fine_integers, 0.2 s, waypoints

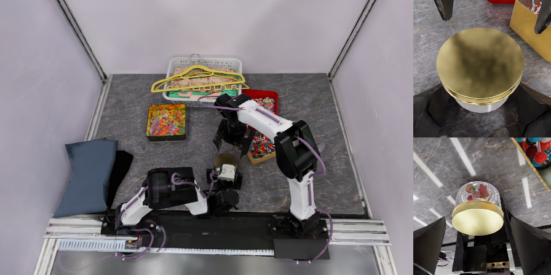R 277 -66 88, 0 1 -100, -36 -93 0, 85. L 224 -48 23, 98 -12 -14, -13 -99 -1, 80. Camera -182 -24 989, 50 5 -87, 3 -100 -4
27670,-6579,8847,-30822,5807,92,8454,22436,-4770,2308,23104,-1555,20083,8025

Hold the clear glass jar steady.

27777,-6562,9046,-30748,5876,-79,8500,22434,-4780,2303,23105,-1571,20078,6772
